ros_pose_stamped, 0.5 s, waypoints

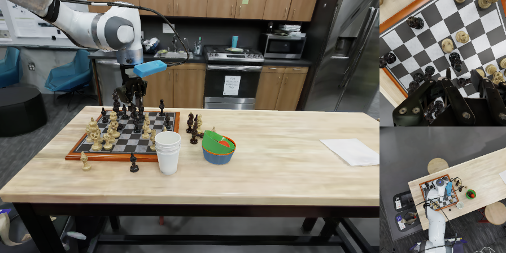R 610 -108 130, -1 0 -100, -95 31 1, 40. Camera -68 -456 467, 85 16 -49, 21 -98 3
pose: {position: {x: 0.6099, y: -0.1083, z: 0.1304}, orientation: {x: 0.588, y: -0.809, z: -0.004, w: 0.006}}
gripper: {position: 0.0401}

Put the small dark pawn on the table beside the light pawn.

pose: {position: {x: 0.6094, y: -0.1092, z: 0.0668}, orientation: {x: 0.591, y: -0.807, z: 0.001, w: 0.002}}
